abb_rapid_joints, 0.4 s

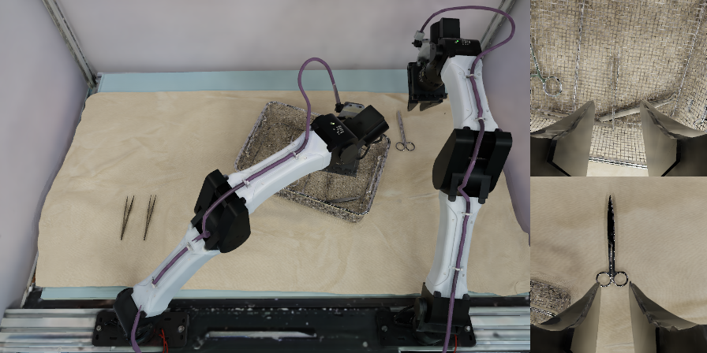R joints -5 138 138 -66 -2 -5, 531 -351 118, 43 -1 -90, 0 -100 1, 26. L joints -55 145 145 -65 -23 -37, 353 -129 103, 54 -11 -83, -21 -98 -1, 41. Camera -174 27 934, 52 1 -86, 0 -100 -1
T_ROB_R: MoveAbsJ [-4.9,138.2,138.2,-65.6,-1.9,-5.3], vmax, fine, tool0;
T_ROB_R: g_MoveTo 25.8;
T_ROB_L: MoveAbsJ [-55.3,145.4,145.1,-65.4,-22.7,-37.4], vmax, fine, tool0;
T_ROB_L: g_MoveTo 40.8;

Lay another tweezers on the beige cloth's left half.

T_ROB_R: MoveAbsJ [-4.9,138.8,138.2,-65.6,-1.9,-5.3], vmax, fine, tool0;
T_ROB_R: g_MoveTo 26.7;
T_ROB_L: MoveAbsJ [-54.4,143.4,132.5,-57.7,-18.7,-36.2], vmax, fine, tool0;
T_ROB_L: g_MoveTo 42.0;
